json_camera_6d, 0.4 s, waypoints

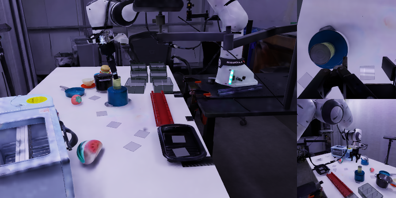R -159 -113 1209, 22 88 42, 20 38 -90, 62. Camera 534, 0 -92 -38
{"arm": {"position": [-0.159, -0.113, 1.209], "rotation": [0.955, -0.281, 0.097, 0.204, 0.381, -0.902], "gripper": 0.062}}

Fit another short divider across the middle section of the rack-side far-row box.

{"arm": {"position": [-0.229, 0.016, 1.203], "rotation": [0.970, -0.090, 0.225, 0.243, 0.377, -0.894], "gripper": 0.061}}
